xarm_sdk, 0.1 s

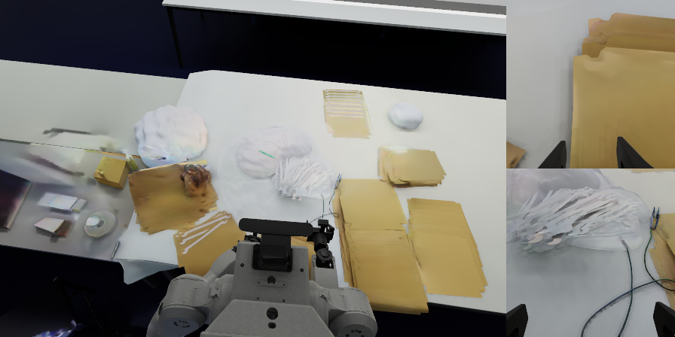R 450 -238 167, 93 1 -36, 0 -100 -2, 88. L 387 27 47, 51 -29 -81, -26 -95 18, 34. Camera -131 45 1433, 57 3 -82, 7 -100 2
right.set_servo_cartesian([450.5, -238.5, 166.9, -176.2, -68.6, -3.6])
right.set_gripper_position(833)
left.set_servo_cartesian([386.9, 26.6, 47.3, 167.6, -34.3, -8.3])
left.set_gripper_position(325)

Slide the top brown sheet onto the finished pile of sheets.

right.set_servo_cartesian([449.5, -240.5, 164.9, -176.2, -68.6, -3.5])
left.set_servo_cartesian([384.2, 29.0, 30.1, 167.9, -33.8, -8.2])
left.set_gripper_position(328)
